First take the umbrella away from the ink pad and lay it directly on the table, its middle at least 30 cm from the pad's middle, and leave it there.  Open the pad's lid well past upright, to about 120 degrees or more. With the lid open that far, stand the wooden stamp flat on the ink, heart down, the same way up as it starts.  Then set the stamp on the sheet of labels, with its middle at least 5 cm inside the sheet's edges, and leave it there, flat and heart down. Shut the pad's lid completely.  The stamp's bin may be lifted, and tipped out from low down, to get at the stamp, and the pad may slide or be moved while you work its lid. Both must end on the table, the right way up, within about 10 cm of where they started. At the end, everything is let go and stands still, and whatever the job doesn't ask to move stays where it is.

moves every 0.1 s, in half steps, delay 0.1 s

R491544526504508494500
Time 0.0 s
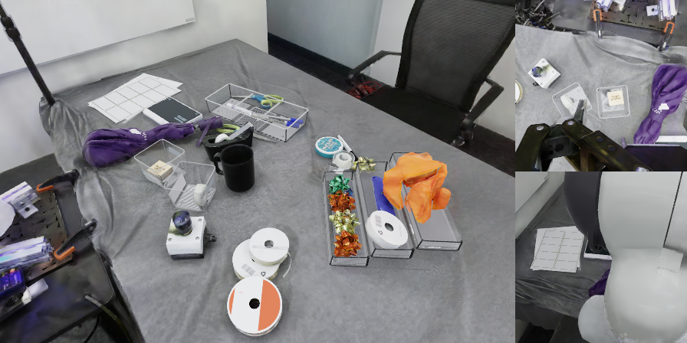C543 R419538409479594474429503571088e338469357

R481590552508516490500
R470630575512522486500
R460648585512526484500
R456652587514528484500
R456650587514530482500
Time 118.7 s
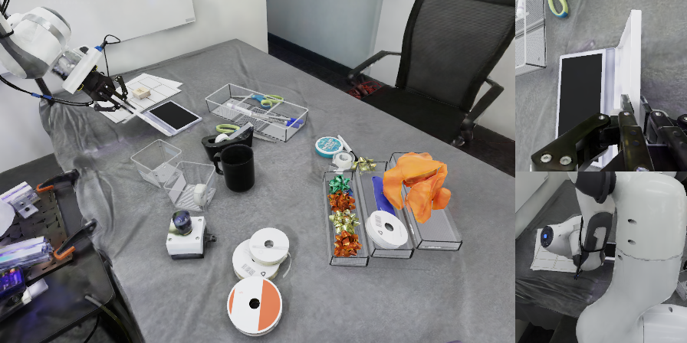C543 R395631466563578502440550437011e361483399

R524476519473498531490
R524478521473498531490
R524482523475498531490
R524486523473498531490
R524492523473498529490
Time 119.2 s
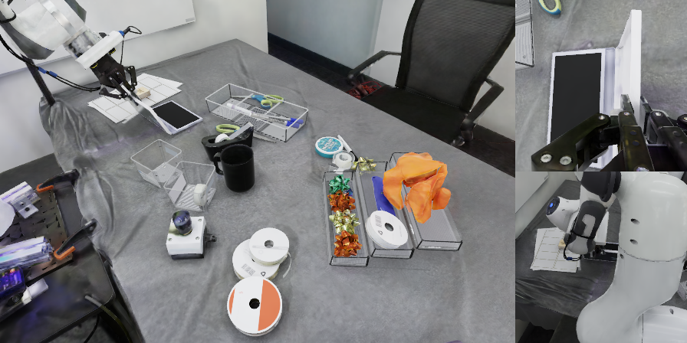C543 R400626470549586489433529431011e364483397

R523498525471500529490
R523504527471500531490
R525506529471500533490
R525510529471500533490
R525512531471500533490
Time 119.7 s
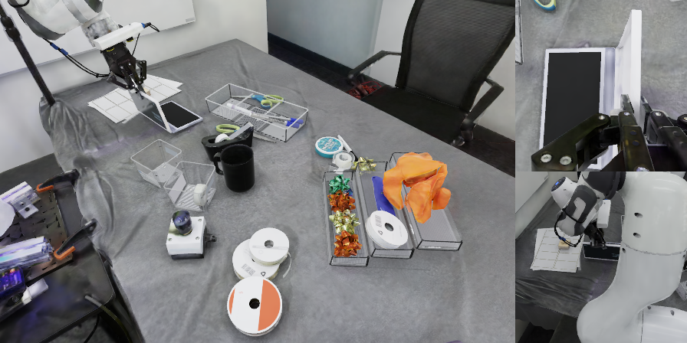C543 R404624473537589474431507428011e369487400

R525514531471502533490
R525516533473502535490
R525516533473502535490
R525518533473502535490
R525520535473502535490
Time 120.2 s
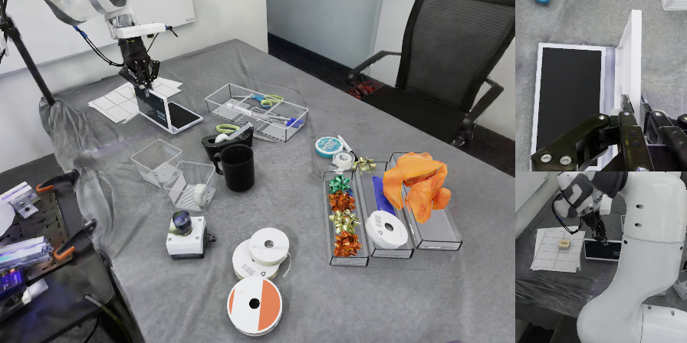C543 R408625477523588458431484429011e376497408

R523520537473504535490
R521522538473504535490
R513520532481504530521
R509518524490502522521
R506512518496502516521
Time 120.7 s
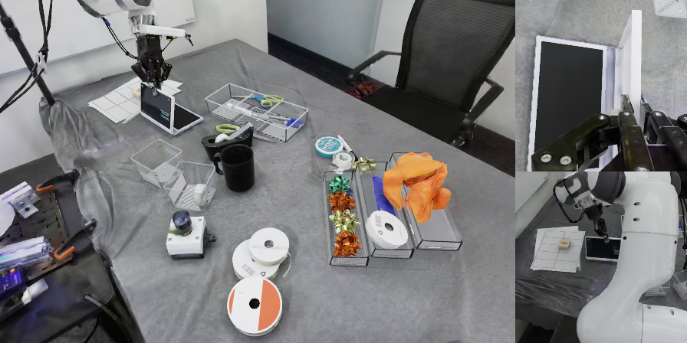C543 R412627480510583445435464434016e382511416

R504504510500502512511
R502500508500502510500
R502498504500502508500
R504500502500500506500
R502504502
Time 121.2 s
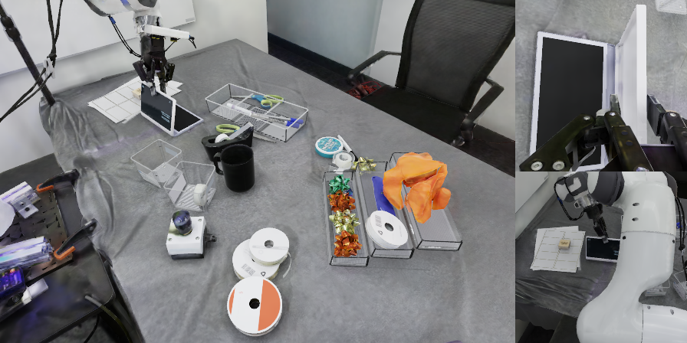C543 R412627482506583444436460435032e383515418

R500504500
hold
hold
hold
R520514518510504502540
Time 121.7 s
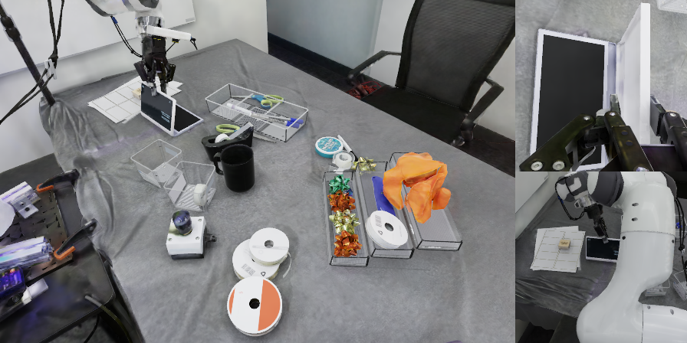C543 R412628482505583444437459434032e383516418

R537528537522508506540
R545536545526510509540
R549548549534512509540
R549556553542512507535
R545560553548510505525
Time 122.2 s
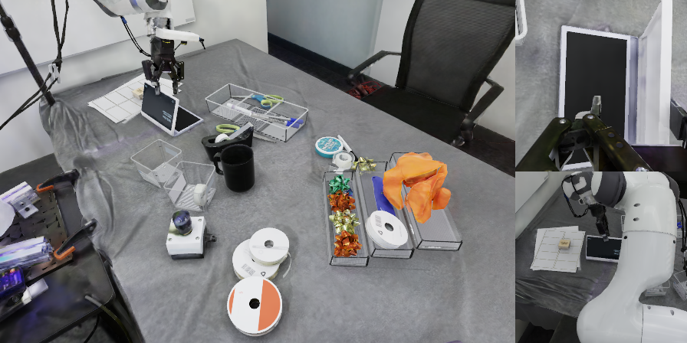C543 R418632488500588453435465433068e386518418

R539558549550510503515
R531556543552508501505
R523552539550506499500
R509538524538504501500
R502534516528502499500
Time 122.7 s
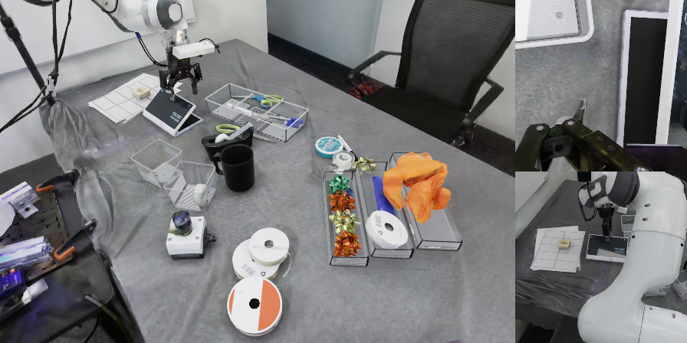C543 R428643498499598480431485429088e392519413

R496530514522500498500
R494530514520500498500
R496530512518500498500
R500526508516500496500
R502522506514498496500
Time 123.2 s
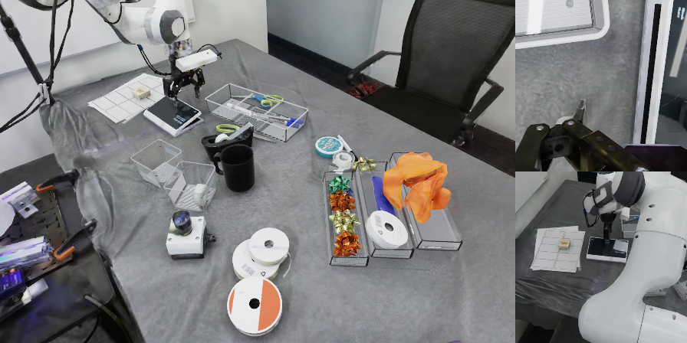C543 R428649500498600491430492429088e395520411

R504520504512498496500
R504518504512498496500
R504518504512498494500
R502514502512498496500
R500508500510498496500
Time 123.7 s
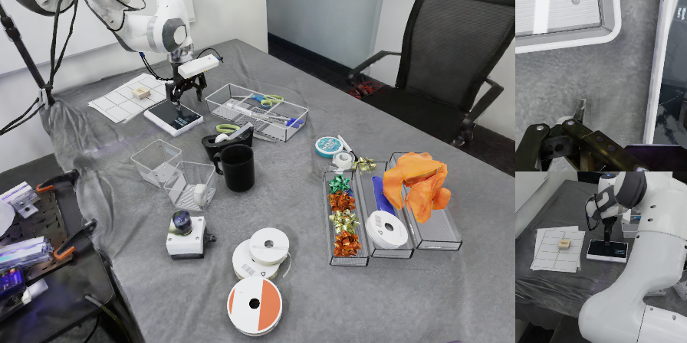C543 R429653501498600496430496429088e396522410

R498506500508498496500
R496508498506498496500
R496508498506498496500
R496508498506498496500
R496508496506500498500
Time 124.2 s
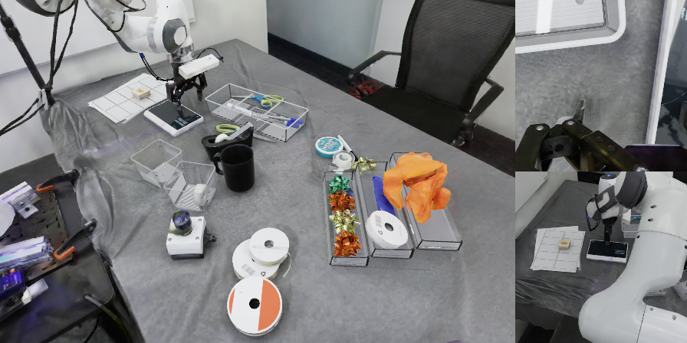C543 R430653502499600497430497428088e397522410

R496508496506500498500
R496508496506500498500
R496508496
R496508496
R488462490
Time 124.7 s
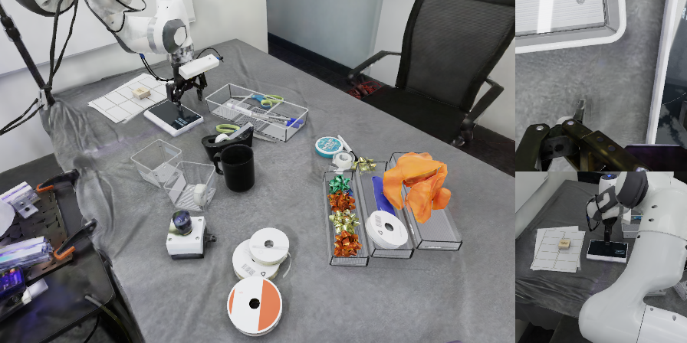C543 R430653502499600498430498428088e397521409

R480414482
R475368473
R471332467
R473364463
R467362453
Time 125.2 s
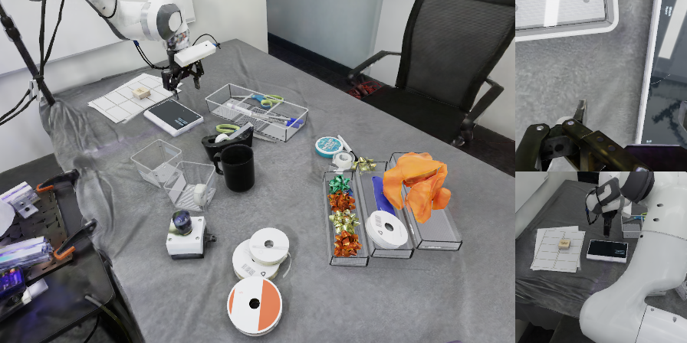C543 R429639503500600501431501428088e395513405

R461362451
R465396457
R473428463
R479462468
R481484474
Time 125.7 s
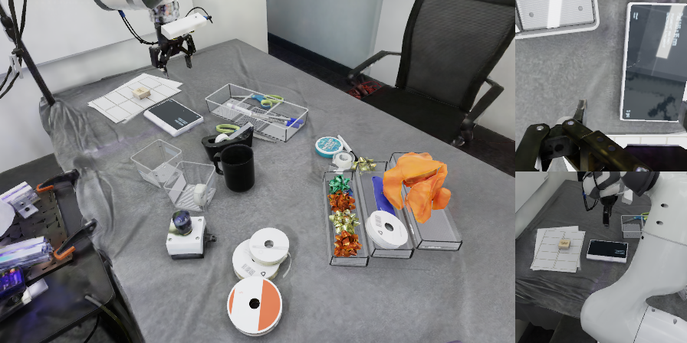C543 R426620499501600501430501428088e390500398

R482490480
R484488484
R488486488
R492486490
R496490494
